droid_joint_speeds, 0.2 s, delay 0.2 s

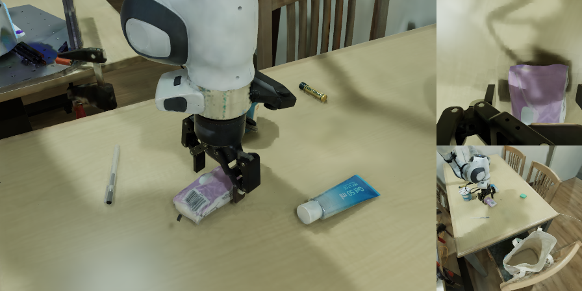R joints 20 44 5 -111 -6 153 108, 540 261 13, -2 0 -100, 97 22 -2, 88. Camera 956 9 520, -65 39 -66, 52 86 0

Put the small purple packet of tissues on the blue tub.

[-0.03, 0.00, 0.03, 0.02, -0.04, -0.04, 0.01, 0.45]
